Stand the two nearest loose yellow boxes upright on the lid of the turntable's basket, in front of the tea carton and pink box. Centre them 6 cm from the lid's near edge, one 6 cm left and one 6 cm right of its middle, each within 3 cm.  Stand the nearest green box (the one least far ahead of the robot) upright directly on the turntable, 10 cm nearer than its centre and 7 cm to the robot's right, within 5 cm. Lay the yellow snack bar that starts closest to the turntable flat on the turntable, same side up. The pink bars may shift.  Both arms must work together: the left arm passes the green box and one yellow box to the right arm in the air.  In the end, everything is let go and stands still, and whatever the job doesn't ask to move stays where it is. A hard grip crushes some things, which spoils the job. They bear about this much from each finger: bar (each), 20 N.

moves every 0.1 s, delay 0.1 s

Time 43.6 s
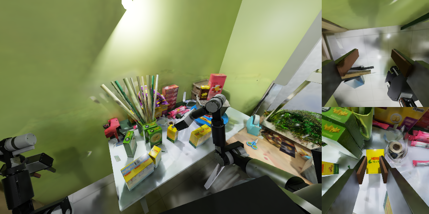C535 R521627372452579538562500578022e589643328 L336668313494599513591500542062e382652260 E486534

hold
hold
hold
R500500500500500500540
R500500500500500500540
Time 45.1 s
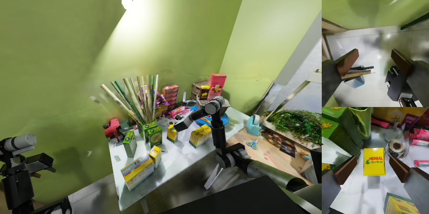C535 R521630373452579539563500578062e591646325 L336668313494599513591500542062e382652260 E486534

R500512500
R501512500
R501513500
R500513500
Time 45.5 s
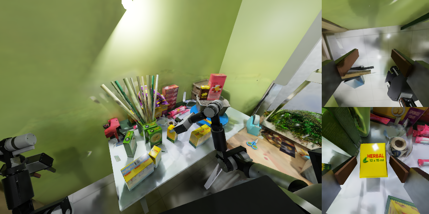C535 R521636374452579539563500578062e593649322 L336668313494599513591500542062e382652260 E486534

R500512500
R501512500
R501512499
R500507499500501500495
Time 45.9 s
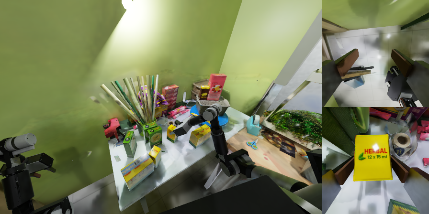C535 R522641374452579539563500578062e596651319 L336668313494599513591500542062e382652260 E486534

R500502500500501500495
R500500500500500500489
R500500500500500500489
R500500500500500500489
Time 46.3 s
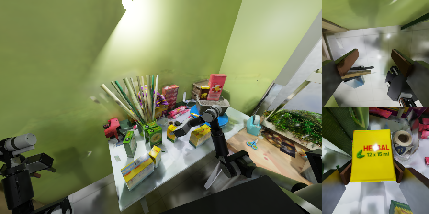C535 R522642373453579539564500577051e596652317 L336668313494599513591500542062e382652260 E486534

R500499500500500500489
R500499500500500500489
R500500500500500500495
R500500500500500500495
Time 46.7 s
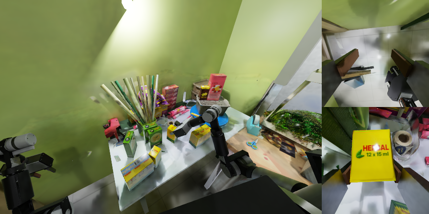C535 R522642373453579539564500577048e596652318 L336668313494599513591500542062e382652260 E486534

R500494500500500500495
R500488500500500500505
R500486501
R500487501
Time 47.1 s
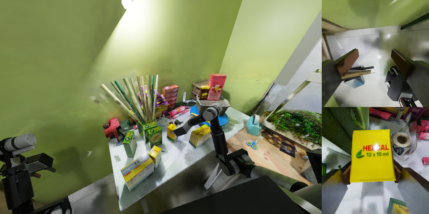C535 R522639373453579539564500577048e595651319 L336668313494599513591500542062e382652260 E486534

R499487500
R499486500
R500486500
R500487500
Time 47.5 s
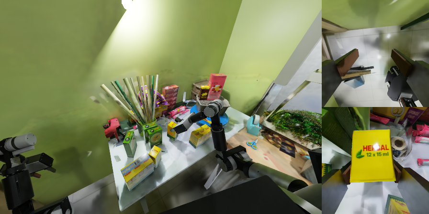C535 R522634373453579539564500577048e592647323 L336668313494599513591500542062e382652260 E486534

R499486500
R499486499
R499487498e498490511
R500487498e499490511
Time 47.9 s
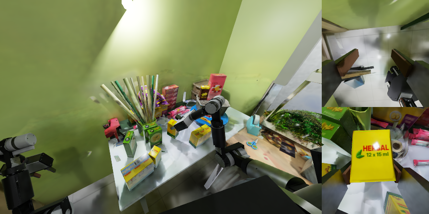C535 R521628373453579539564500577048e590644327 L336668313494599513591500542062e382652260 E486534

R500487499
R499486498
R499486498
R499487498
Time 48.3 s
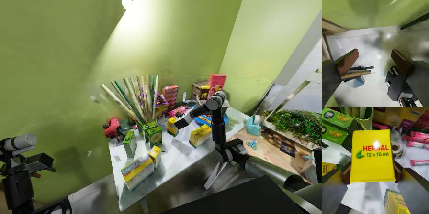C535 R522623372453579539564500577048e588640331 L336668313494599513591500542062e382652260 E486534

R500487498
R500487498
R499487498
R499486498
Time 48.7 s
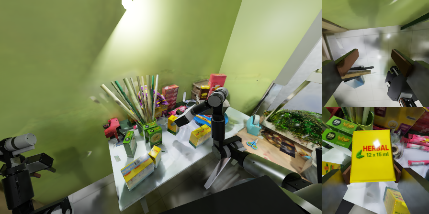C535 R521617371453579539564500577048e586636334 L336668313494599513591500542062e382652260 E486534

R500486498
R500487498
R499492499
R499498500e494499498
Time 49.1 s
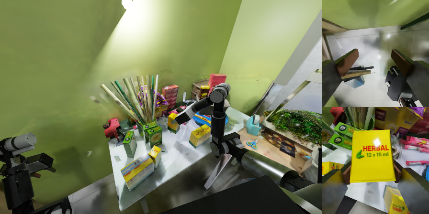C535 R521612370453579539564500577048e583632336 L336668313494599513591500542062e382652260 E486534

Re495501497
hold
hold
hold
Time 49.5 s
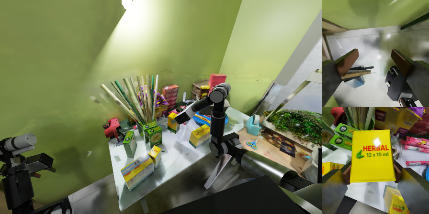C535 R521612370453579539564500577048e582632336 L336668313494599513591500542062e382652260 E486534

R505497508500502500500e501498502
R520489531502509502500e506494506
R542479557504516503500e513491511
R566473574505522503500e519486516
R588469581505527503500e524483518
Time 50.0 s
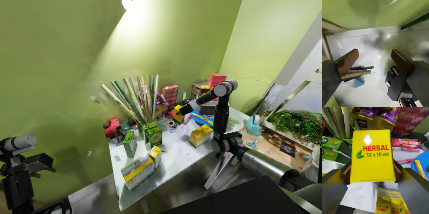C535 R535605389459576550577499564048e586629340 L336668313494599513591500542062e382652260 E486534

R608469578505529503500e526480518
R623472568504530502500e528480517
R628479551501529501500e529478516
R622485534500525501500e527479514
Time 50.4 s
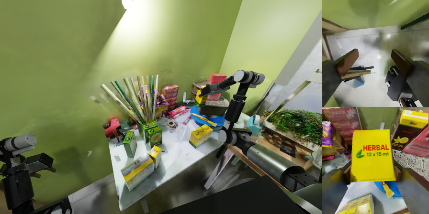C535 R584593422484571569597499524048e597621347 L336668313494599513591500542062e382652260 E486534

R605491519499521501500e523482510
R579496508498516501500e518486507
R546498503499509500500e511492504
R516499501e504497501
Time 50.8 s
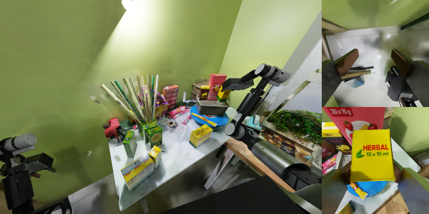C535 R625590430503572570600500495048e606614351 L336668313494599513591500542062e382652260 E486534

R502500500
hold
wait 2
L505497506e501498503
L516491523503503498500e501494510
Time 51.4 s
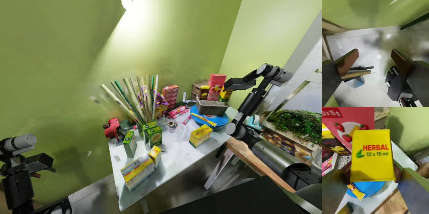C535 R627589430504572569600500494048e607613352 L337667314494599513591500542062e382651261 E486534

L533482544506507496500e501488518
L550472560507510495500e501481526
L567463568507513494500e502475533
L582456567506515494500e503469537
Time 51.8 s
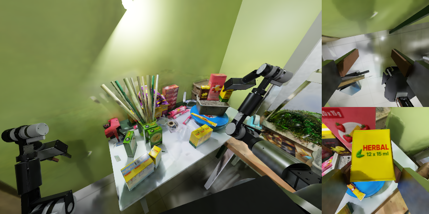C535 R627589430504572569600500494048e607613352 L355658335503598521595490530062e382645270 E486534

L595450560505516495500e505463539
L603448547502516496500e507458540
L606450530499516497500e508453539
L602455513497514499500e510451535
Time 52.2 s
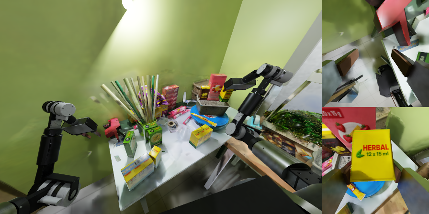C535 R625588432506572569600500492048e604612354 L395636365517596523598482504062e381627293 E486534

L593463498494512503500e512449532
L581472487493509506500e512449528
L566480480493505507500e512452522
L550487476492502509500e513455518
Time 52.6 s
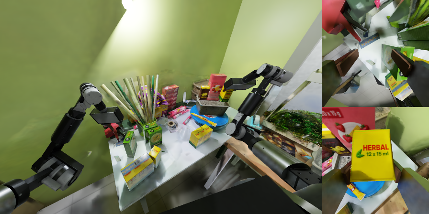C535 R627589430504572569600500494048e607613352 L438623357515598511599486492062e390606300 E486534

L536492477493501510500e512460514
L525495481495500508500e510468509
L515497486497498506500e507477506
L507498492498499504500e504486503
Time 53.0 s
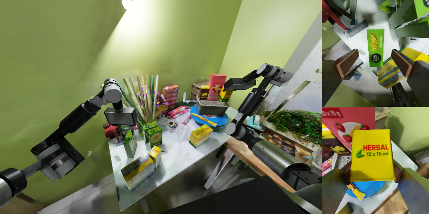C535 R627589430504572569600500494048e607613352 L452620348503600501600497492062e394591305 E486534

L502499497e502494501
hold
hold
hold
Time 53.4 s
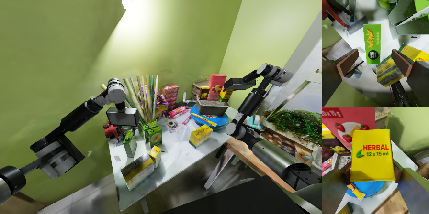C535 R627589430504572569600500494048e607613352 L454620347500600500600500492062e395588306 E486534

hold
R500504504499500501500 L499505501500499500500
R500508507497500501500 L497510503501498501500
R500509508497500500500 L496511502
R500508508497500500500 L498512501e504515496
R500508507497500501500 L499512501e506516496
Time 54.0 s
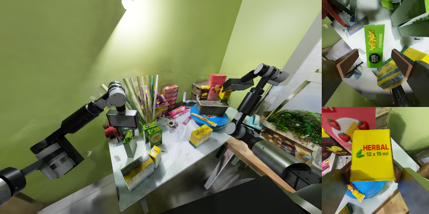C535 R627593433504575567600500494048e607613352 L452624347499600501600501494062e394591305 E486534

R500508508498500501500e508500500 L501512499
R500509506498500500500e509502499 L500512499
R501509503497500500500 L500512500
R500509502 L500512500
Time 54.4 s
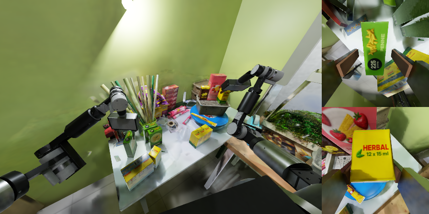C535 R627597436503577564600500494048e609613352 L453629347500600501600501494062e395596304 E486534

R500509502499500500500 L500512500
R500509501498500500500 L500512500
R500509501 L499512500e503513496
R500505501 L499507500e504510497
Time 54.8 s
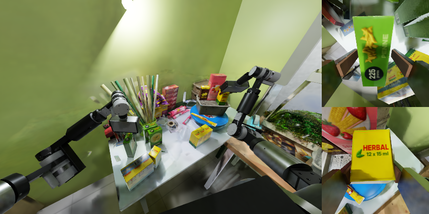C535 R627601436503579562600500494048e610614351 L452634348499600501600501494062e395599303 E486534

Re505500500 L501502499
R500500500499500500518e505500500 L501500500500499500495
R500500500499501500518 L500500500500499500495
R500499500500501500506 L500500500500500500489
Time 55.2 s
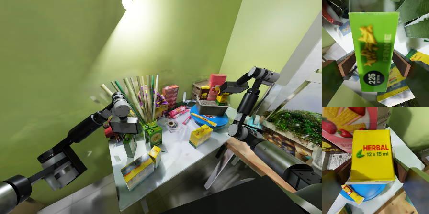C535 R627602437503579561600500494063e611615351 L453635347499600501600501495058e396601302 E486534

L500500500500500500489
L500500500500500500489
L500500500500500500489
L500500500500500500489
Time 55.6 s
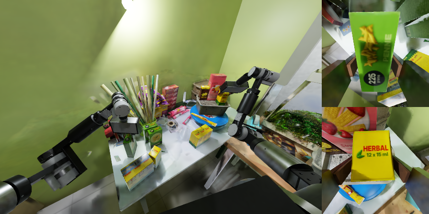C535 R627601437504579561600500494065e611615351 L452635347499600500600501495041e396601302 E486534

L500500500500500500489
L500500500500500500489
L500500500500500500489
L500500500500500500489
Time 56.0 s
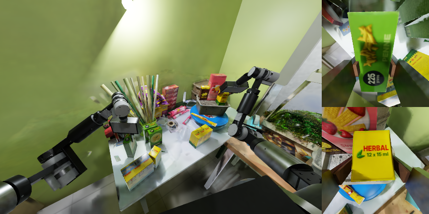C535 R627602436504579561600500494065e611615351 L452635347499600500600501495032e396601302 E486534

L500500500500500500495
L500500500500500500495
R500497496502500500500 L500494500500500500495
R499494492503500500500 L500488500500500500505
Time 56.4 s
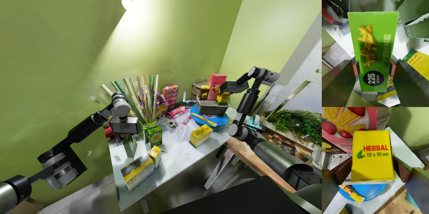C535 R627601436504579562600500494065e611615351 L452635347499600500600501495032e396601303 E486534

R499493492503499500500 L500486500
R500492492503499500500 L500486500
R500492492503500500500 L501486501
R499492494503500500500 L501487501
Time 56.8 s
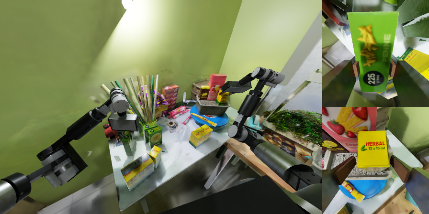C535 R627598433503576565600501494065e611617350 L452629347499600500600501495032e396598304 E486534

R499491494503500499500e507503498 L500487500
R500490494503500499500e508502498 L500486500
R501490495503500500500 L500486500
R500490496503500500500 L500486500
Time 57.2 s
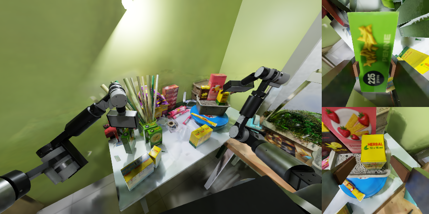C535 R627594430504573569600500494065e613617350 L452624347499600500600501495032e397594305 E486534

R500493498 L501492500
R500497499 L501498500
R500498499
R500497499
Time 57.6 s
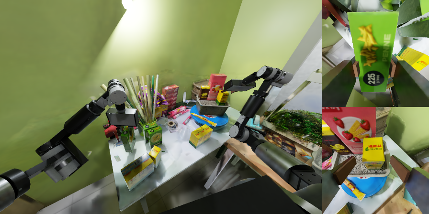C535 R627591429504571570600501494065e613617350 L453621347499600500600501495032e398592305 E486534

R500497499501500500500
R500498500e507502498
R499498500e508501499
R500498499
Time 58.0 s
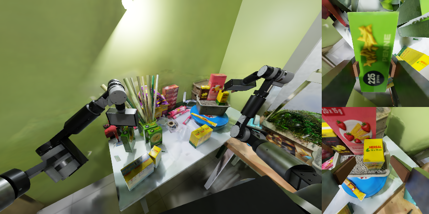C535 R627590429504571571600501494065e614617350 L453621347499600500600501495032e398592305 E486534

R500498499501500500500
R500498499
hold
hold
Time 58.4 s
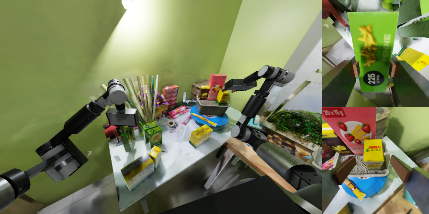C535 R627589428504570571600501494065e615616350 L453621347499600500600501495032e398592305 E486534

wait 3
L500500500499499499500e500500500
L501499500499496499500e500500500
L502497499499491498500e500499500
L503495499498487497500e499500500
L503494499498484496500e499499500
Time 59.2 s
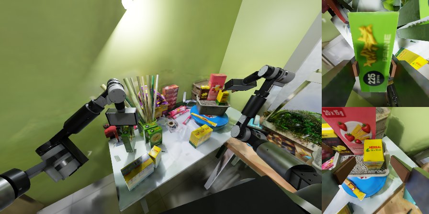C535 R627589428504570571600501494065e615616350 L453620347502600499600498505033e398592305 E486534

L504493498497481495500e498500500
L505493498496479495500e499500500
L505492498496477495500e499500500
L505491497495476495500e499499500
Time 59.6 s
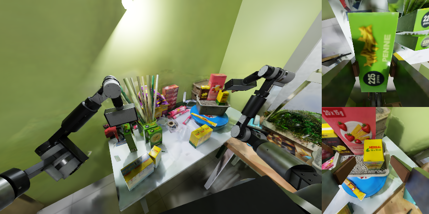C535 R627589428504570571600501494065e615616350 L455617346510599496593492537033e397592305 E486534

L506490497494476495500e499499500
L506490498494476495500e499499500
L505490498493476495500e499499500
L504490497493478496500e499499500
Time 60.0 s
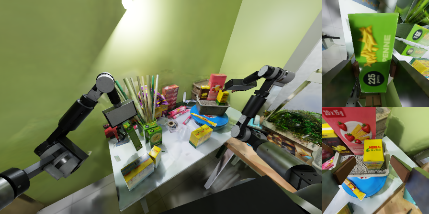C535 R627589428504570571600501494065e615616350 L458613345520598493571491570033e397592305 E486534

L504491498493480497500e500499500
L504491498493481497500e500499500
L504492498494484497500e499500500
L503493499495488497500e499500500
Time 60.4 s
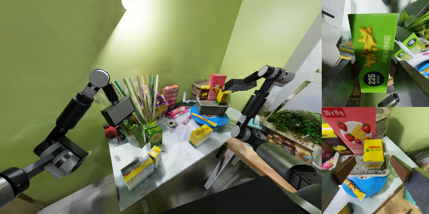C535 R627589428504570571600501494065e615616350 L460609344527596490546497589033e397591305 E486534

L501495499496491498500e500500500
L501497500498495499500e500500500
L501499500e500500500
hold
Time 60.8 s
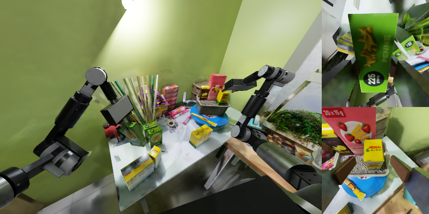C535 R627589428504570571600501494065e615617350 L461607344530595489536500593033e397591305 E486534

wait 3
R490498501501498500500e497501500
R463496503502493500500e490502500
R427494503503487500500e480502500
R394492496504481500500e471502500
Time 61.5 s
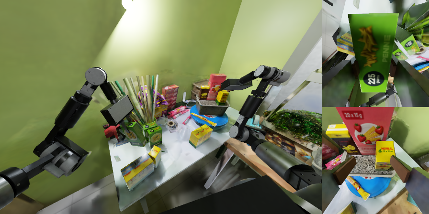C535 R614588429498568573600501502065e611617350 L461607344531595489536500593034e397591305 E486534

R369494483503475500500e464502499
R353498466502471499500e459501498
R347504445501469499500e457501496
R350511423499468498500e456501493
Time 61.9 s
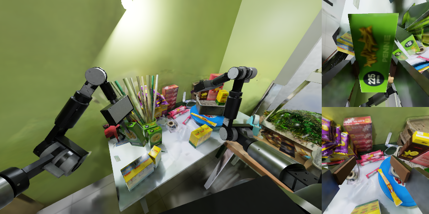C535 R554587417469566569591500541066e595618349 L461607344531594489536500593034e397591305 E486534

R362518404497467497500e456499492
R382525393496468495500e459499490
R407529391495471494500e463499489
R432530397495475493500e468498489
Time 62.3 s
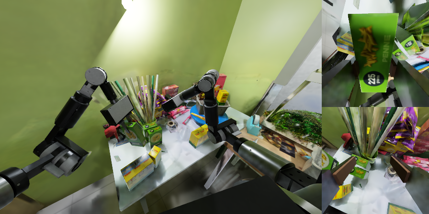C535 R498596373444571543560500580066e577618345 L461607344531594489535500593034e397591305 E486534

R454528412496480493500e474498491
R472522434497485494500e481498493
R487513462498492496500e489499496
R496504487e496499498
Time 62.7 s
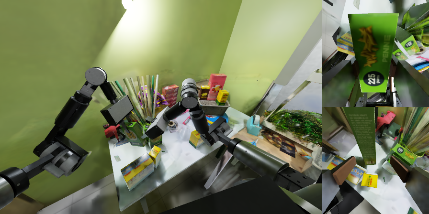C535 R480607338442578522537500593066e567617341 L461607344531594489535500593034e397591305 E486534

R499500498
hold
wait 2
R495503502
R490505504
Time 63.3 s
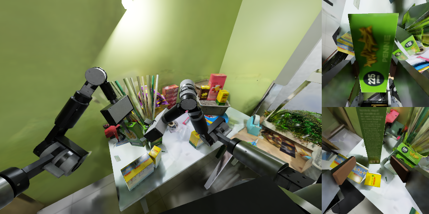C535 R479607337442579522536500593066e566617340 L461607344531594489536500593034e396591305 E486534

R490506505e489511486
R490506505e486514483 Le490493502
R488506503 Le488492502
R489506504 L498500501
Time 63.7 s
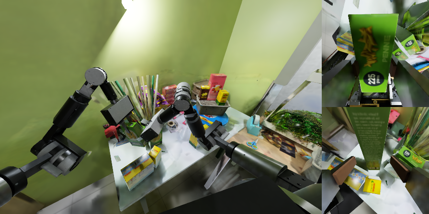C535 R475610339443579522536500593066e562620336 L461607344531594489536500593034e395590305 E486534

R490506504
R489506504e490508488
R489506504e489509486
R489506503 Le490493501
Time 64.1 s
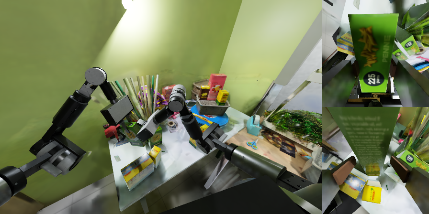C535 R470613341443579522536500593066e560622333 L461607344531594489535500593034e394590305 E486534

R494503502501500500495 Le491493501
R499500500501500500495
R500500500500500500489
R500500500500500500489
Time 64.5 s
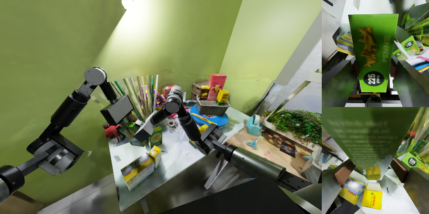C535 R468614341443579522536500593059e559623332 L460607344531595489536500593034e392588306 E486534

R500500500500500500489
R500500500500500500489
R500500500500500500489
R500500500500500500489
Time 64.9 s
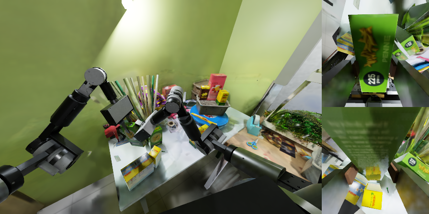C535 R468614341443579522536500593042e559623332 L461607344531594489536500593034e392588306 E486534

R500500500500500500489
R500500500500500500489
R500500500500500500489
R500500500500500500489
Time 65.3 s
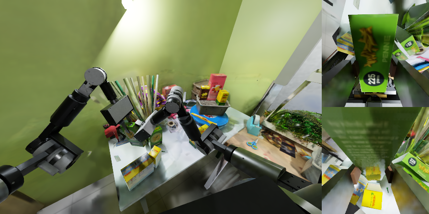C535 R468614341443579522536500593033e559623332 L461607344531594489535500593034e392588306 E486534

R500500500500500500489
R500500500500500500495
R500500500500500500495
R500500500500500500495 L500500500500500500529
